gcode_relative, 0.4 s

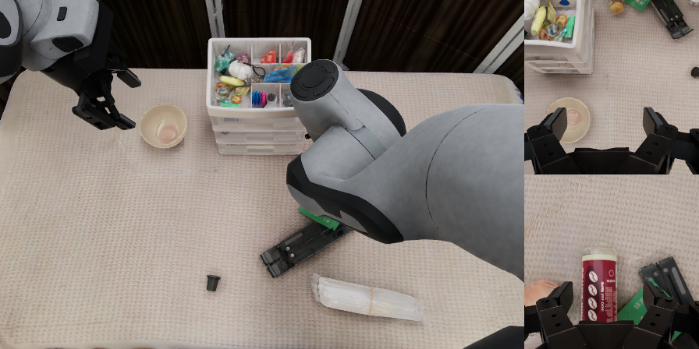R 446 -240 121, 3 -35 -94, -100 -9 0, 68. L 489 166 314, -1 -36 -93, -100 4 -1, 74. Camera 140 -47 839, 37 -1 -93, -5 -100 -1

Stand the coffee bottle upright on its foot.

T1 G91 G1 X3.8 Y2.0 Z-10.6 A-0.4 B-0.2 C0.1 S67.6
T2 G91 G1 X8.6 Y-4.0 Z0.8 A-1.0 B0.0 C0.0 S74.0
